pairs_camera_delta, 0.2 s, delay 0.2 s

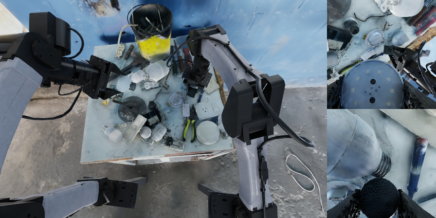R 127 -85 642, -2 49 87, 90 39 -20, 38. L -133 -81 457, 57 3 82, 34 -92 -20, 53. Camera 613, -5 -38 -92

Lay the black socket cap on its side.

R: position x=+1 y=+17 z=-2 rotation rx=-5.4 ry=-1.8 rz=+0.6 grip=-2 | L: position x=+0 y=+0 z=+0 grip=-10
